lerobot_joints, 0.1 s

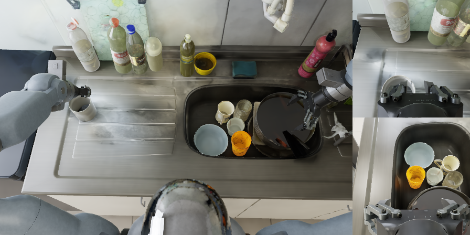R joints -95 -31 56 82 51 -2 -81, 443 -355 316, -6 40 -92, 100 0 -6, 102. L joints 77 57 -22 -105 -148 25 -3, 537 389 310, 50 0 -87, 1 -100 0, 35. Camera -1 3 1209, 44 4 -90, 4 -100 -3
{"right_j1.pos": -95.3, "right_j2.pos": -30.6, "right_j3.pos": 56.2, "right_j4.pos": 82.0, "right_j5.pos": 51.4, "right_j6.pos": -2.1, "right_j7.pos": -81.4, "right_grip.pos": 99, "left_j1.pos": 76.9, "left_j2.pos": 56.7, "left_j3.pos": -22.1, "left_j4.pos": -104.6, "left_j5.pos": -148.1, "left_j6.pos": 24.9, "left_j7.pos": -2.9, "left_grip.pos": 34}

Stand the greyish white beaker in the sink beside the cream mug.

{"right_j1.pos": -95.3, "right_j2.pos": -30.6, "right_j3.pos": 56.2, "right_j4.pos": 82.0, "right_j5.pos": 51.4, "right_j6.pos": -2.1, "right_j7.pos": -81.4, "right_grip.pos": 100, "left_j1.pos": 79.9, "left_j2.pos": 55.5, "left_j3.pos": -22.1, "left_j4.pos": -105.9, "left_j5.pos": -147.3, "left_j6.pos": 21.0, "left_j7.pos": -3.9, "left_grip.pos": 33}
